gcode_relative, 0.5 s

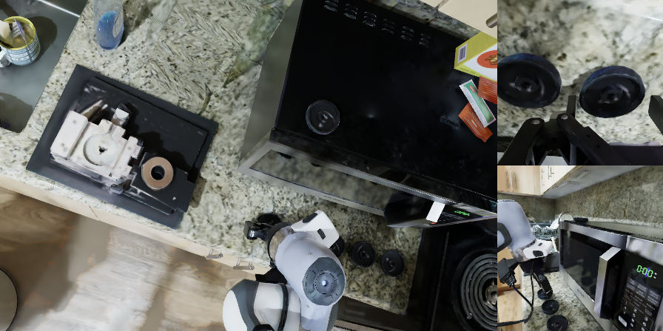R 533 -90 25, 34 -6 -94, 15 99 -1, 72. Camera 452 208 1006, 21 -25 -95, -5 -97 24

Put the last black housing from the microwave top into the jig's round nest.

G91 G1 X-8.7 Y2.5 Z29.6 A0.0 B0.0 C0.0 S71.7
